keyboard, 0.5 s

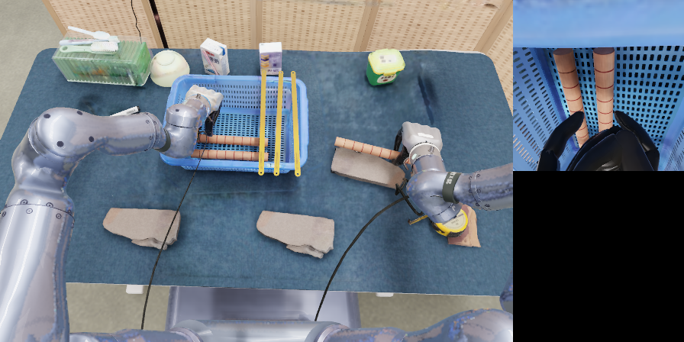R 330 773 439, -48 87 10, 27 3 96, 21, tips -28 98 109, -49 117 133, -46 76 90, -56 72 72, -63 75 50. L -130 764 518, 29 92 -25, 13 22 97, 33, tips 23 94 113, 47 121 135, 39 78 83, 46 78 64, 56 80 46. Camera 826, -1 89 46, 100 2 0

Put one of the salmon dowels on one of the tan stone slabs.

R> a1 f16 x18 L> a2 f6 w4 k1 z7
